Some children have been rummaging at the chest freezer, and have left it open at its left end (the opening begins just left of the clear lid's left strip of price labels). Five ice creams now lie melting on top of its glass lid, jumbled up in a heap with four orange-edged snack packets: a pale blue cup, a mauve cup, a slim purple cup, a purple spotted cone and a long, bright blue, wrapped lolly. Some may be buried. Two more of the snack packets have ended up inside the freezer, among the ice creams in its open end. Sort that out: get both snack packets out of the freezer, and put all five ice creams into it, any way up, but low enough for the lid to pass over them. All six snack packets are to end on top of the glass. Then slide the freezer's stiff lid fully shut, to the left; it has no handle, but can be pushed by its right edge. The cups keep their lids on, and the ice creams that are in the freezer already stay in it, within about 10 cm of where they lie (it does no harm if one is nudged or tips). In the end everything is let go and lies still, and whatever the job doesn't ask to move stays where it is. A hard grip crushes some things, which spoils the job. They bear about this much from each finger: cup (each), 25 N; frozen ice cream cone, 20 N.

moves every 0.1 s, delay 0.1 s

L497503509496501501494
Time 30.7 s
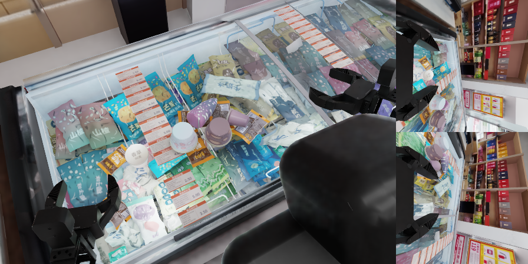C559 R577650381434526571573500568094e628674269 L434649309484524596599501516094e488674199

L494506518493502503494
L491506527490504505489
L489509532488505505491e433486519
L491505527491505504494e447485515
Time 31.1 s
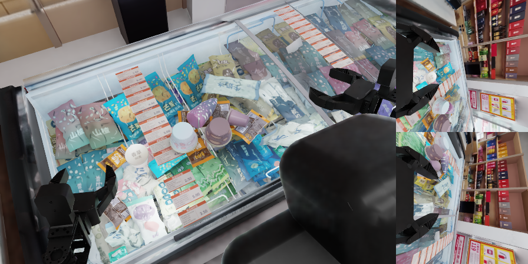C559 R577650381434526571573500568094e628674269 L430652318487537592599508511084e472671204

L492508525490505504500
L490512529488506504500
L493508524491505503500
L492512522491505503500
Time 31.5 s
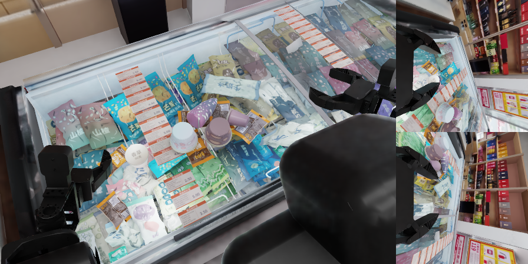C559 R577650381434526571573500568094e628674269 L426656328491549586599514503082e452663212

L492518526488507504500e459467517
L493513518491505503500e469473511
L492515516491505503500
L493523520488508504500
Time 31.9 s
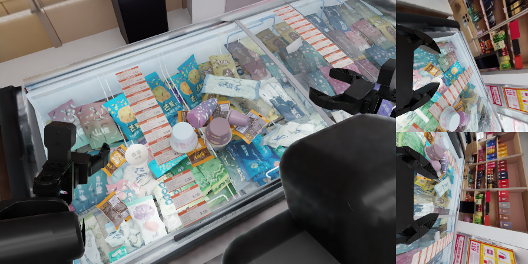C559 R577650381434526571573500568094e628674269 L424663336496561579598518492082e440653217

L494517514491505503500
L494520511491505502500
L494527513488508503500e481471516
L494521509491506503500e486477512
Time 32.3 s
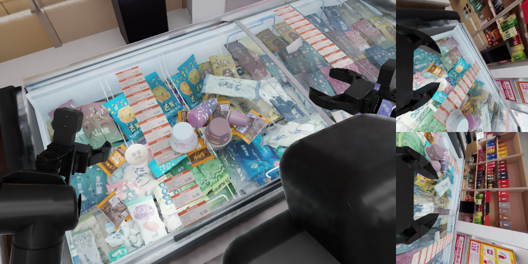C559 R577650381434526571573500568094e628674269 L422672342501572569596519479082e432644223

L495522507492506502500
L496530508490508502500
L496526506491506502500
L497526505491506501500
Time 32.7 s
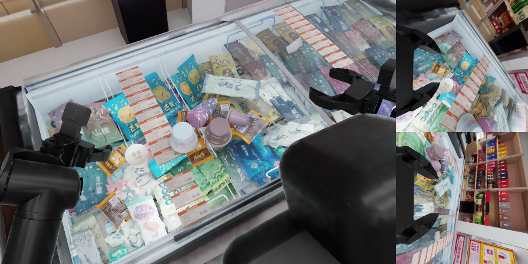C559 R577650381434526571573500568094e628674269 L421682345505580559593518467082e429638230

L497531506490508501500
L498528505492507501500
L498528505492508501500
L497532506490509500500
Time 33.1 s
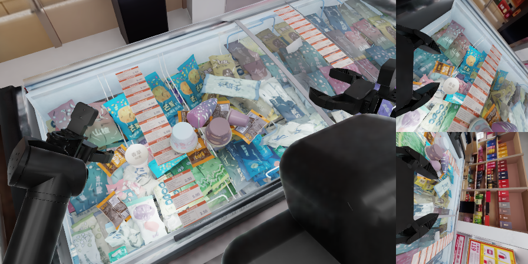C559 R577650381434526571573500568094e628674269 L420693347510587548588515455082e428637237

L498529505492507500500
L496528505492507500500
L496529505492508500500
L498528504492507500500
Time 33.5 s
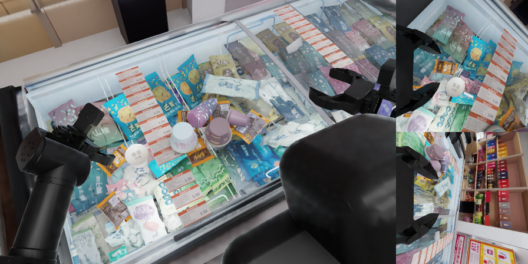C559 R577650381434526571573500568094e628674269 L420706349516592535582508443082e429637246

L497515502495504500500
L497511502497503500500
L497513502497504500500
L499515502496504499500
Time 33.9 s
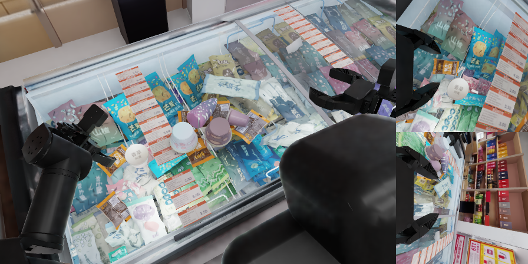C559 R577650381434526571573500568094e628674269 L419712350519594529578504437082e431638252

L499511502497503499500
L498508502498502500500
L498507501498502500500
L499507501498502500500
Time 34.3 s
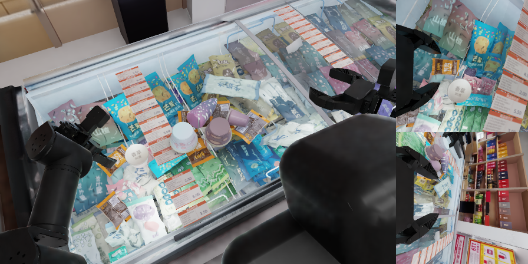C559 R577650381434526571573500568094e628674269 L419716350521595524575500434082e433639257

L499507501498501500500
L499506501498501500500
L499505501498502500500
L499503500
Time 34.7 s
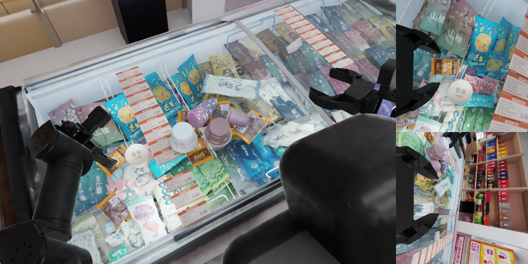C559 R577650381434526571573500568094e628674269 L419718351522595521574498433082e434639259

hold
hold
hold
L501511503501499501500
L503520506502498502500
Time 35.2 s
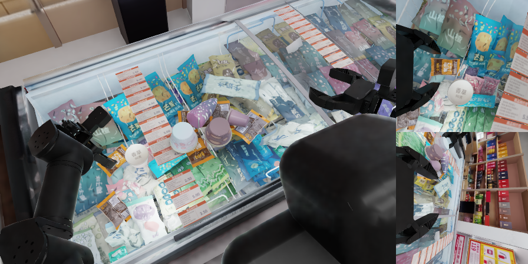C559 R577650381434526571573500568094e628674269 L418720352521595522574500433082e435640260

L504517503
L503513502
L501514504
L503515504
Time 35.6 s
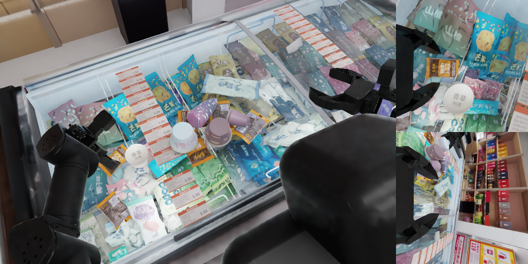C559 R577650381434526571573500568094e628674269 L420726353520595523575501434082e437642262

L502513502
L502510501
L502509501
L502507501
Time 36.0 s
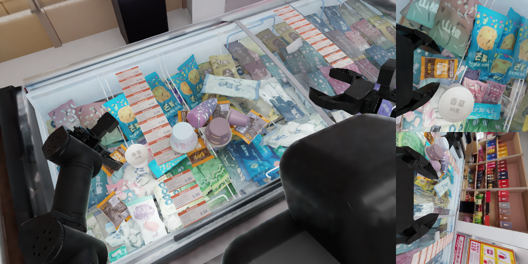C559 R577650381434526571573500568094e628674269 L421730354520595523575501434082e439644265

L501507501
L501507501
L501507501
L501505500
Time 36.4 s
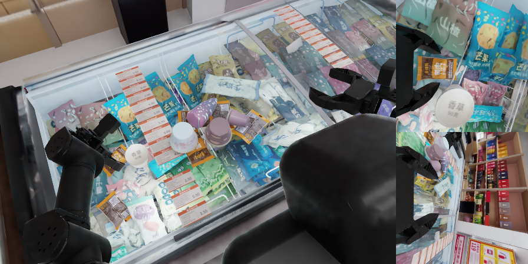C559 R577650381434526571573500568094e628674269 L421733355520595523575501434082e440644266

L500503499
hold
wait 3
L500501500500500501494
L501500500500500501494
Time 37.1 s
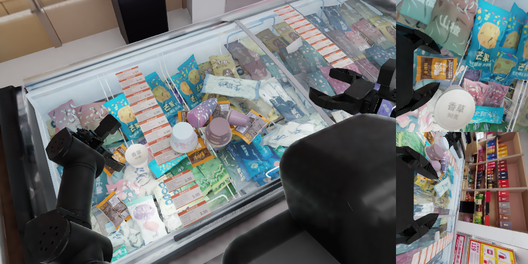C559 R577650381434526571573500568094e628674269 L421733355519595523575501434081e441645266

L501500500500500500488
L499500500500500500488
L499500500500500500488
L501499501500500500488
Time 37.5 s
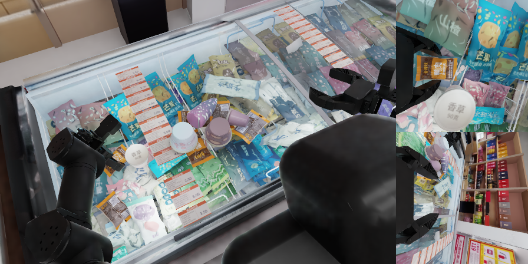C559 R577650381434526571573500568094e628674269 L421733355519595523575501434068e441645266

L500500500500500500488
L500500500500500500488
L500500500500500500494
L500501500500500500494
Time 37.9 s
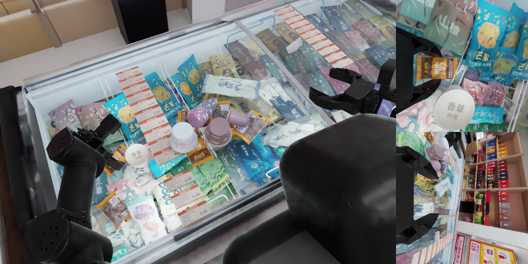C559 R577650381434526571573500568094e628674269 L421733355519595523575501434066e440644266

L495492498500500500494
L490483496500500500504
L483469495
L480460496
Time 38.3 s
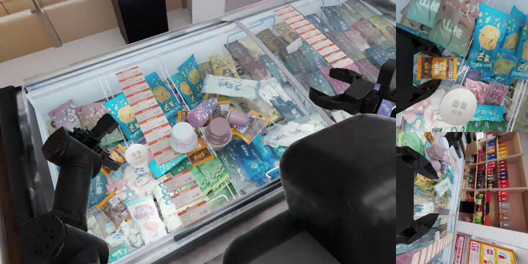C559 R577650381434526571573500568094e628674269 L418728352519596522575500433066e438643264

L486472500
L495489502
L502499501
L502499501
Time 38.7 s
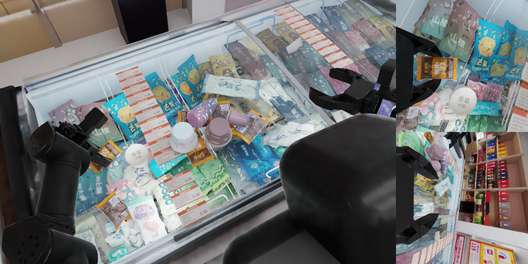C559 R577650381434526571573500568094e628674269 L414721352519595523575501434066e435639262

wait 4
L500487500500501500500
L500474500500503500500
L497457501500504501500
L497448501500505501500
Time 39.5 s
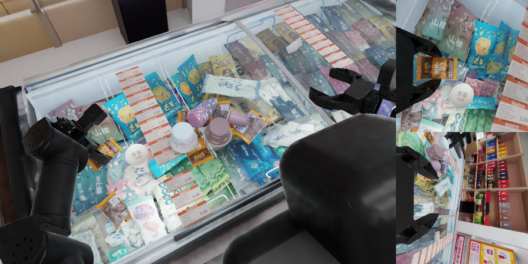C559 R577650381434526571573500568094e628674269 L415712352521595521572499431066e433636261

L503444506501507501500
L508445508501507501500
L521454516500508501500
L530462522500508501500
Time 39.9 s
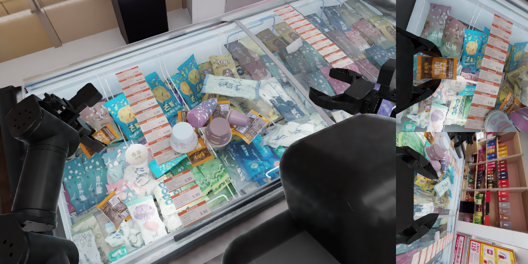C559 R577650381434526571573500568094e628674269 L419690355523595519565500424066e431629262

L535478524501507500500
L531490521501506500500
L529496518500505501500
L517497511
